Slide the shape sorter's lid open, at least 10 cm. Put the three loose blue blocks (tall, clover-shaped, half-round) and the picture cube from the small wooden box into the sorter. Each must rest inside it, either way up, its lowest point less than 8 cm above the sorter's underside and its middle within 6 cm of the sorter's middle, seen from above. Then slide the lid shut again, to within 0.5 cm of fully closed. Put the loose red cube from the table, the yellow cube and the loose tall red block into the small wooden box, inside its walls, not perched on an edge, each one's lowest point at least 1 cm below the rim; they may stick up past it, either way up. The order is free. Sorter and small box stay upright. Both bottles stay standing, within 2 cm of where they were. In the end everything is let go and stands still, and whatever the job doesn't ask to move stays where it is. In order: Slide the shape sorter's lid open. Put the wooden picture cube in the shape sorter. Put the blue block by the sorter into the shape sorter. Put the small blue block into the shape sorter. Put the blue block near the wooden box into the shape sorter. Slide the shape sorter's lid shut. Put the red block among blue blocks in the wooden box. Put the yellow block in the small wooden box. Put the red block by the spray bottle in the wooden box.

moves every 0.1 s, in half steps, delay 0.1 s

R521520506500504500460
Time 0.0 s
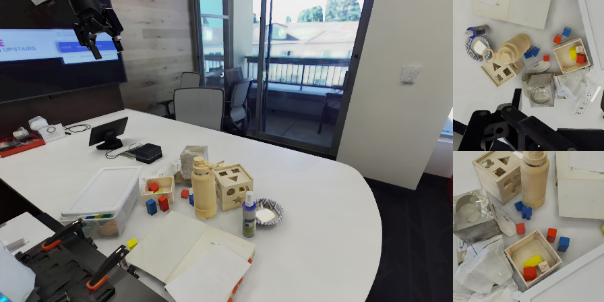C527 R414513428524597500408523530088e374450310

R544538514500508502460
R556548518500510502460
R569558522502514502460
R575562525502516502460
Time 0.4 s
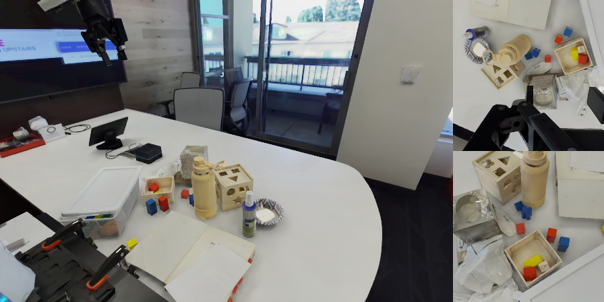C527 R418517429523597499408522533059e375450313

R573560525502516502460
R575560525502518502460
R574560527502520502466
R572558527502522502476
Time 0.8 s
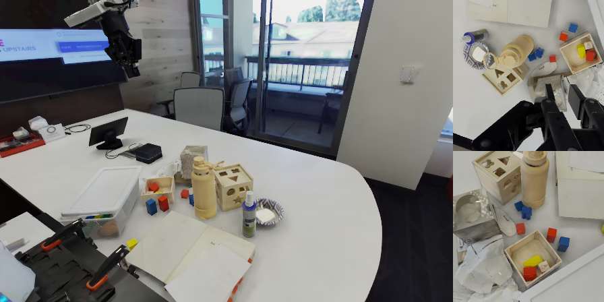C527 R427526431520598498410519539024e379450318

R574558527502522502486
R576556530502524502500
R576554532502524502500
R577554534502524502500
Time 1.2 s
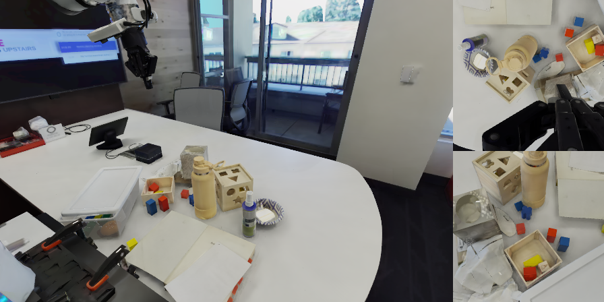C527 R438537434517599496414516549000e385450326

R579556536502526502500
R577554536502526502500
R579556536502526502500
R581558537503526505500
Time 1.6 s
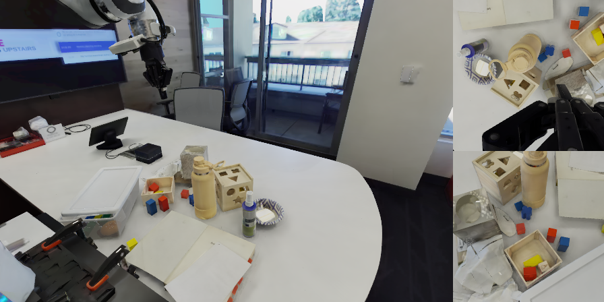C527 R447546437513599495420514559000e391453333

R577556534503526505500
R579556536503528505500
R577558538503528505500
R572556539505528505500
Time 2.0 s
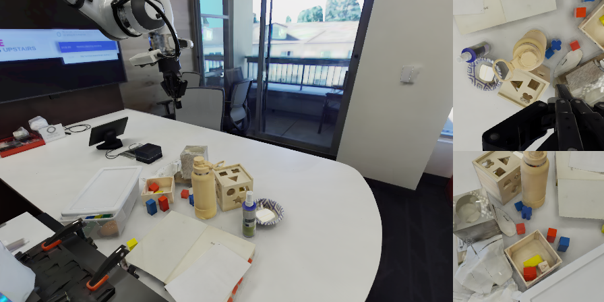C527 R458555440511599494428512568000e398456341

R572558539505528507500
R574560540505528507500
R572558539505526507500
R574560540507526505500
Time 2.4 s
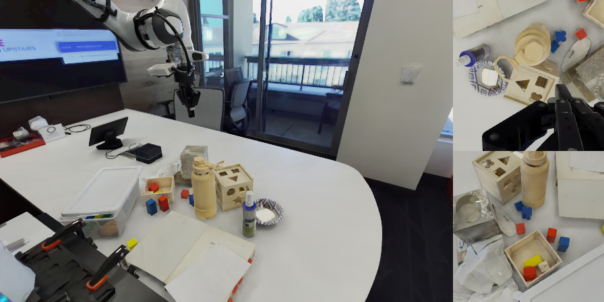C527 R468564443508600494437509577000e405461348

R576560540507526505500
R574558540507526505500
R574558540507526505500
R576560540505524505500
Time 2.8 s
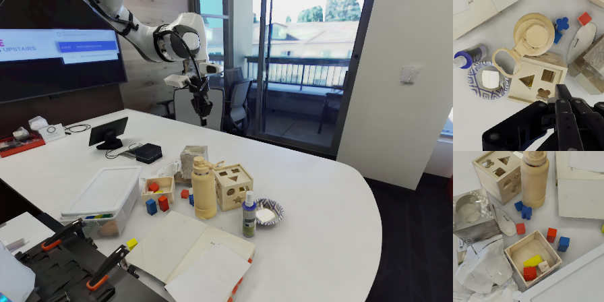C527 R478573446505600496446506584000e412468354

R574560540505524505500
R574564540505522505500
R574568540507522505500
R566562538506518503500
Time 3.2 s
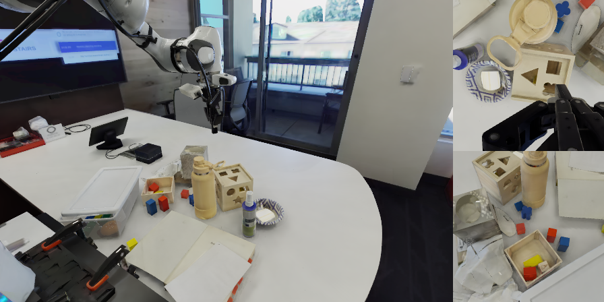C527 R487583449502600497455504589000e419476360

R559568535506518503500
R549566531506516503500
R539558529506514501500
R528552523504510501500
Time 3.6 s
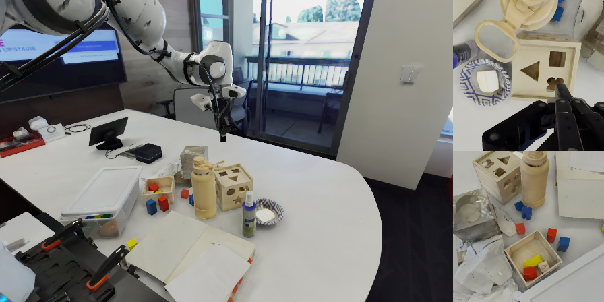C527 R494593451500600498461502592000e425484364

R521544520504508501500
R515536517504506501500
R514530515502506500500
R512524510
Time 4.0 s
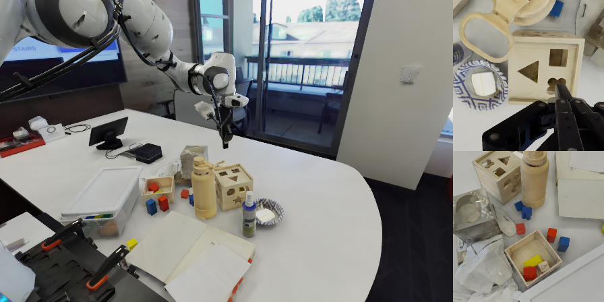C527 R496601453500600499463501593000e427489366

R512520510
R512518510
R510518510
R510518510
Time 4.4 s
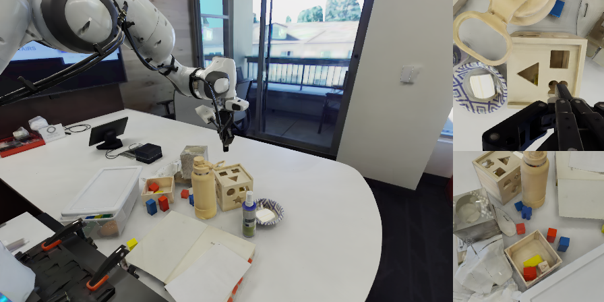C527 R496604453499600499464501593000e428491367

R510514510
R510508510
R510504510
R510500510
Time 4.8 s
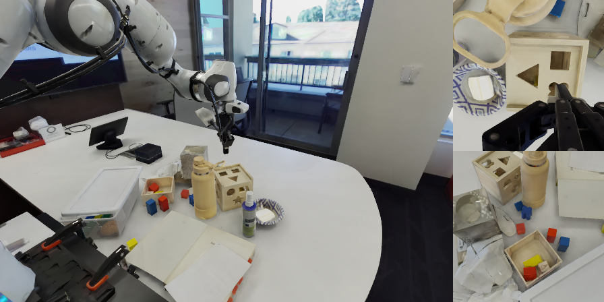C527 R496606453499600499464501593000e428492368

R511498508
R509500508
R505502505
R504502503
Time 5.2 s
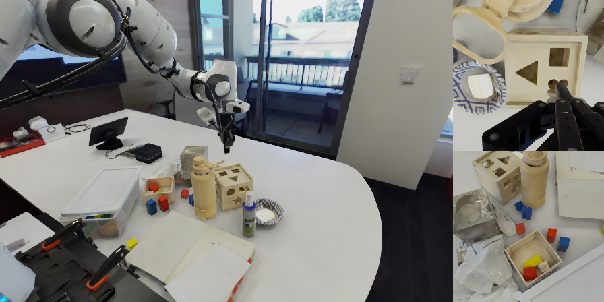C527 R498606454500600500465500594000e429493368

hold
hold
hold
hold
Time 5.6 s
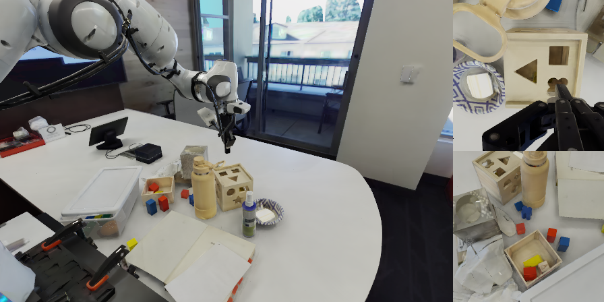C527 R498606454500600500465500594000e429494368

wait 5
R498526510
R501556518
R503572527
R508588534
R511590539
R516584537
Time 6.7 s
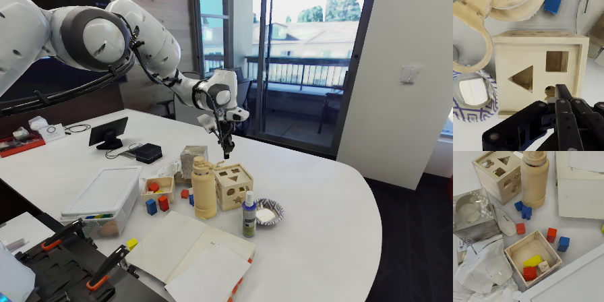C527 R497615457499600499465501594000e430500371

R517560531
R516550523
R515542517
R512538512
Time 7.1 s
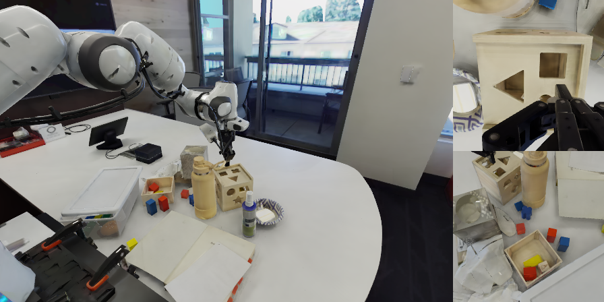C527 R497626460499600499465501594000e431510374

R510530510
R511526508
R509522508
R509520506
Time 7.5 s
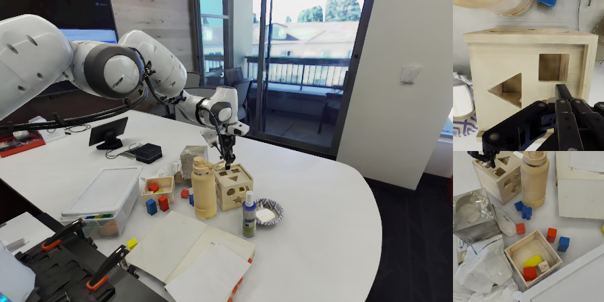C527 R498630460499600499465501594000e432513375

R509516506
R509518506
R509518506
R507520505
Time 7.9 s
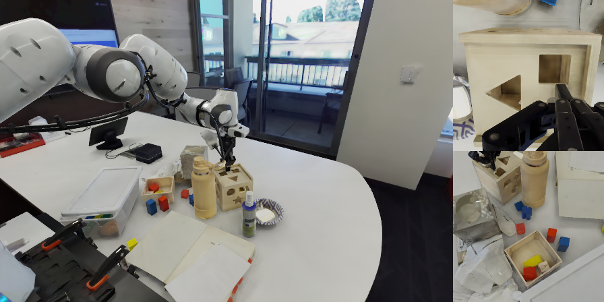C527 R498632460499600499465501594000e432515375

R507516505
R508514503
R506514503
R506514503
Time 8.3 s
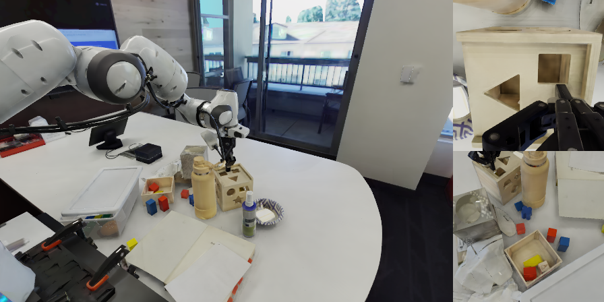C527 R498633461499600499465500594000e432516375

R506514503
R506514501
R504514501
R504514499
R502514498
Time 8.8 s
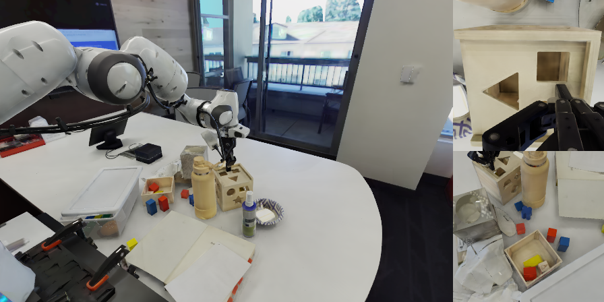C527 R499633461499600500465500594000e432516375

R502514498
R502514498
R502514498
R502514498
R498516489
R493520483498500502500
R494520475
R498520467
R501520458
R503520448497500506500
R507520436497498506500
R511520429497498508500
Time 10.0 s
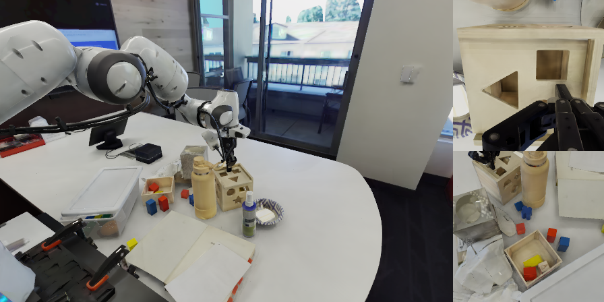C527 R499633460500600499466500594000e433516375

R515520413496496509500
R517520402496496511500
R511520417496496511500
R506520418498494512500
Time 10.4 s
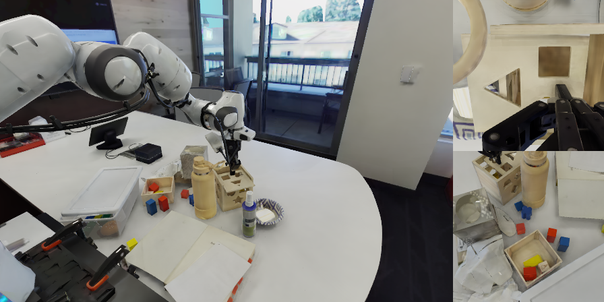C527 R504633452498600498467501594000e435513372

R499520425498494510500
R500500500500500500500
R500500500
R497500508
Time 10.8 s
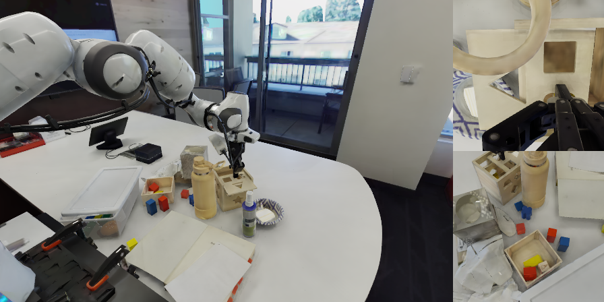C527 R506633448497600498468501595000e436512371

R495500505
R497500504
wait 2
R495506495
R492512488498500502500
R495514483
R496516477
R499516469
R503516460
R507516450
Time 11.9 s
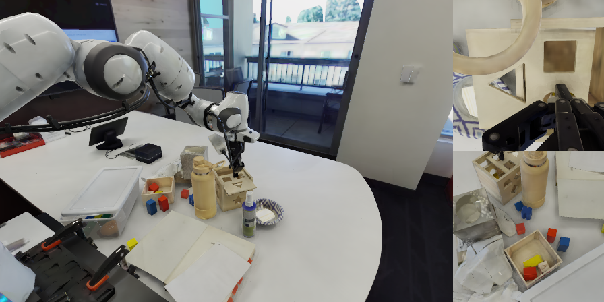C527 R506633449497600498468501595000e436513371

R506516444
R506516442
R504516442
R502516441
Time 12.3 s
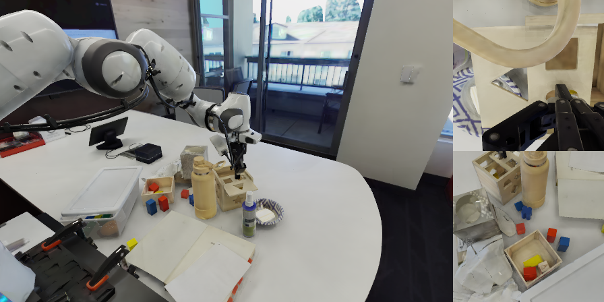C527 R508633446498600497469502595000e437512370

R502516441
R499516449499494504500
R499516451499494504500
R496516453499494504500
